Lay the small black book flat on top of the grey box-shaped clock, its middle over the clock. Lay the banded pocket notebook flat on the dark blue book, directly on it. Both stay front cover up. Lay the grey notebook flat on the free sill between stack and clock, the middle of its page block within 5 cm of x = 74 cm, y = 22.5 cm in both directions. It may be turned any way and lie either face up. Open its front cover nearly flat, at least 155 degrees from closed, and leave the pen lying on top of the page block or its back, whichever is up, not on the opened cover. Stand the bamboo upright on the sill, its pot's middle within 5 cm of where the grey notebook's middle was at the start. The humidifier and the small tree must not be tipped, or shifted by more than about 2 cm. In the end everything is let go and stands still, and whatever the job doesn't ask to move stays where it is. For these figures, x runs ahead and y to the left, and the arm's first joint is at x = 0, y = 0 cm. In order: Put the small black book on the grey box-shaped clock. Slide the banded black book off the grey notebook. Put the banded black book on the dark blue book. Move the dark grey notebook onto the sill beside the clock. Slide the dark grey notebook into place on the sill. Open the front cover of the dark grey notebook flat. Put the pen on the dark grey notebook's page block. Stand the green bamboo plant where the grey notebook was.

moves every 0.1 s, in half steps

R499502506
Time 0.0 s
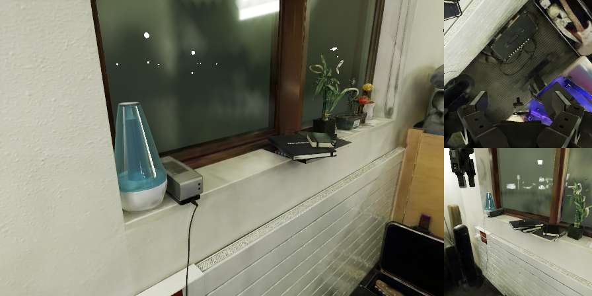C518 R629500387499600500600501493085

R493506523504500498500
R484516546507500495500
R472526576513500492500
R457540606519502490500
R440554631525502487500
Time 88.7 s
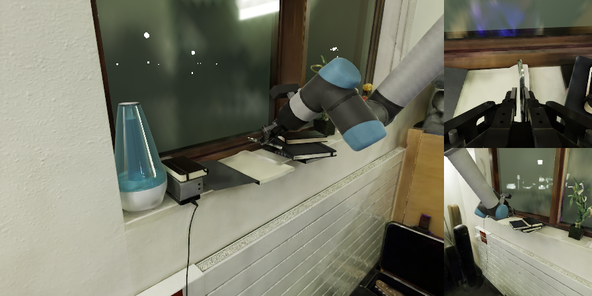C518 R529555436455565561581500559009

R435518436
R465512466
R484508484
R491506495
R496504499
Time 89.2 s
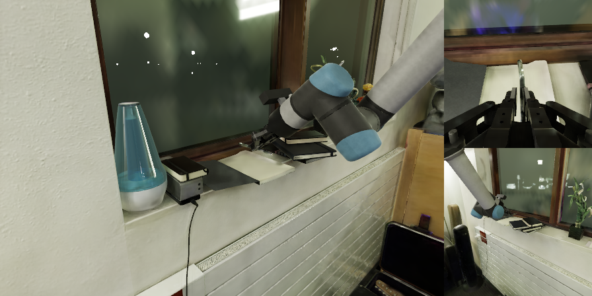C518 R522557429455565562581500559009

hold
hold
R502500504
R502500504
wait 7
R498510502
R495522505
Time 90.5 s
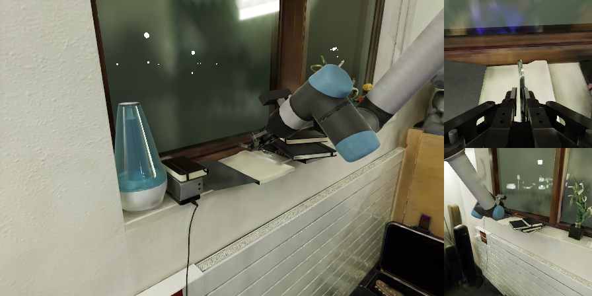C518 R522558430455564562581500559009

R493534507
R491540511
R489544511
R488546514
R488546514
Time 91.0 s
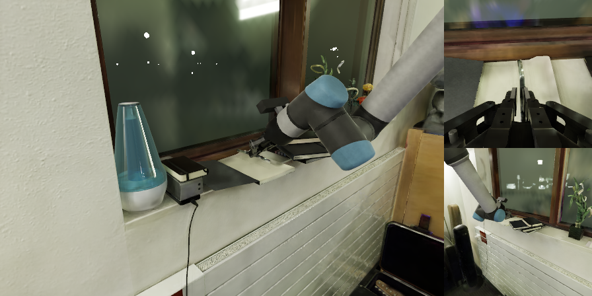C518 R521563431455565562581500559009

R491538509
R495532507
R497520504500500500516
R498514502500500500516
R498508502500500500516
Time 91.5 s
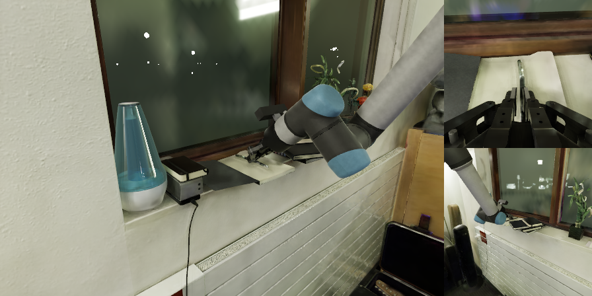C518 R520567432455565562581500559013

R498504500500500500516
R498502500500500500506
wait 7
R505484493
R510468487
R543438470500500500540
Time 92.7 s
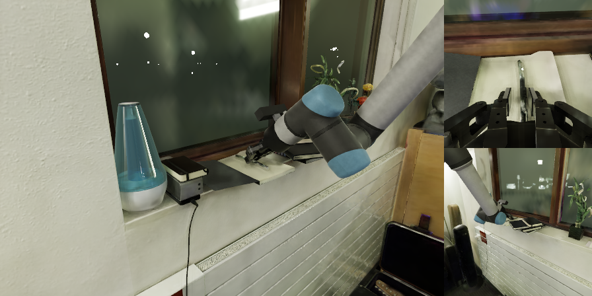C518 R521567432455565562581500559024

R575412456500500500540
R612396459500500502540
R641388468500500502540
R616412479500500502540
R618416495500500500533
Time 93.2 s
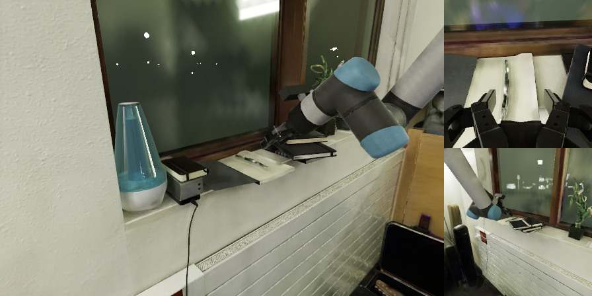C518 R536553427455565562581500559064

R618418509500500500521
R597432514500500500521
R576446512500500500509
R549464508
R531478504
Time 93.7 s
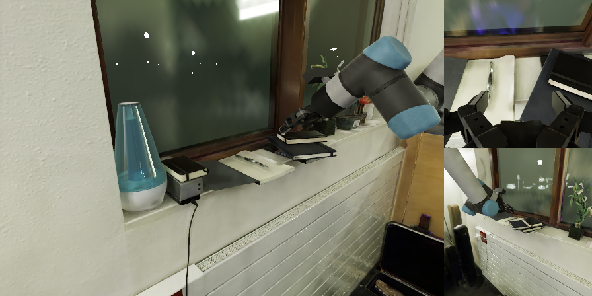C518 R548545428455565562581500559085

R516486502
R510492501
R506494499
R504496499
R504496499
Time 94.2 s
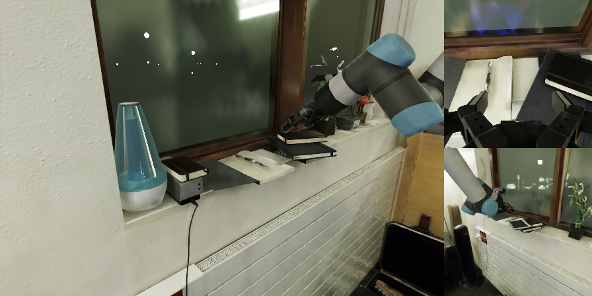C518 R550544429455565562581500559085

R502496500
hold
hold
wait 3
R504504516
R514508559501500504500
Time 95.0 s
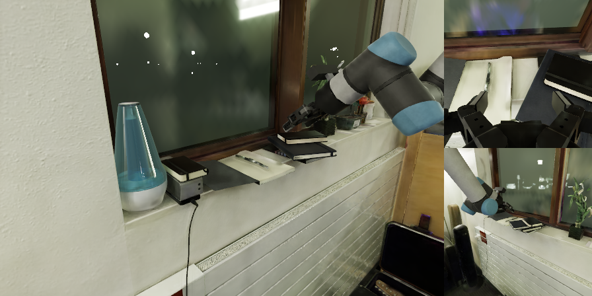C518 R550543429455565562581500559085

R536516622503498510500
R568524695506498515500
R610532762511496521500
R599528721508498517500
R643530750514496518500
